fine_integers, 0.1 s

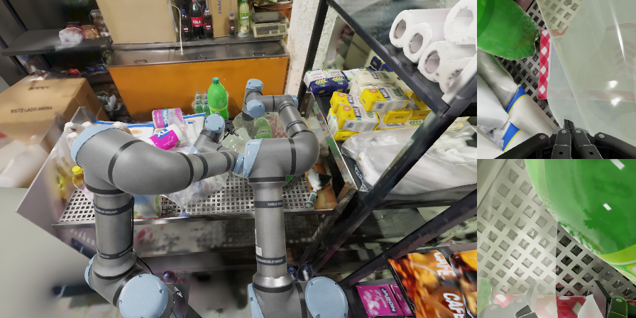R 812 -31 52, -5 15 -99, -72 -69 -7, 70. L 694 117 87, 45 11 -89, -61 -69 -40, 0. Camera -120 -25 940, 65 2 -76, 1 -100 -2
81192,-3102,5233,-27752,11842,1597,6990,69351,11746,8727,-25924,10694,-5474,0

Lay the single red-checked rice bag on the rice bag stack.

81192,-3078,5221,-27750,11836,1597,7025,69260,11687,7733,-25822,10483,-5172,23
